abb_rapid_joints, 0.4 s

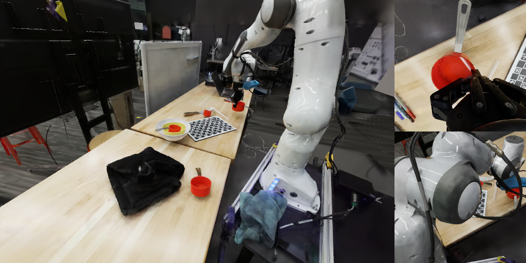R joints -10 19 -35 -122 11 138 -43, 405 -403 81, -4 -4 -100, 16 99 -5, 4. Camera 32 588 474, 48 -71 -52, -80 -60 8
MoveAbsJ [-9.7,18.6,-34.9,-122.0,10.7,137.6,-42.5], vmax, fine, tool0;
g_MoveTo 3.9;

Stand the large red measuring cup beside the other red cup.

MoveAbsJ [2.1,-4.4,-34.7,-147.1,-6.9,144.0,-18.6], vmax, fine, tool0;
g_MoveTo 0.0;
